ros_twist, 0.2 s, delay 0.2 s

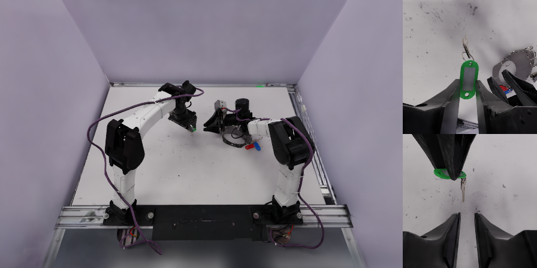R 380 -15 111, 0 99 -15, 100 0 -2, 17. L 359 52 133, 15 -9 -99, 81 -56 17, 21. Camera -110 11 854, 52 -1 -86, -1 -100 0

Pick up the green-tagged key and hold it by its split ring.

right_twist: {linear: {x: 0.003, y: 0.003, z: 0.009}, angular: {x: 0.02, y: -0.03, z: 0.02}}
right_gripper: {position: 0.016}
left_twist: {linear: {x: 0.000, y: 0.002, z: -0.002}, angular: {x: 0.00, y: 0.00, z: 0.00}}
left_gripper: {position: 0.000}
